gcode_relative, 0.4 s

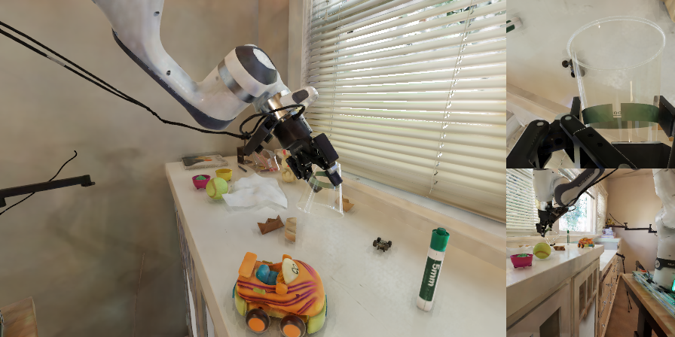R 642 -208 97, 16 -59 -79, 35 78 -51, 72. Camera 185 -462 281, 66 70 -28, 73 -69 -1

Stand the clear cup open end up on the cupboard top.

G91 G1 X2.0 Y5.1 Z-2.9 A0.4 B13.5 C9.4 S71.9
